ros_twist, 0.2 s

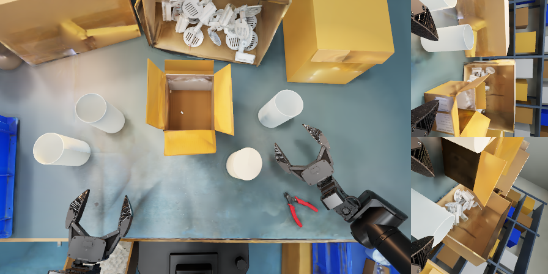R 439 -274 166, 82 56 -5, 51 -70 50, 92. L 278 221 219, 96 -16 -22, -16 -99 2, 92. Camera 308 1 871, 16 -5 -99, 0 -100 5

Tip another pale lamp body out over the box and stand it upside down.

right_twist: {linear: {x: 0.042, y: -0.053, z: -0.121}, angular: {x: 0.40, y: 0.38, z: 0.03}}
right_gripper: {position: 0.092}
left_twist: {linear: {x: 0.000, y: 0.000, z: 0.000}, angular: {x: 0.00, y: 0.00, z: 0.00}}
left_gripper: {position: 0.092}
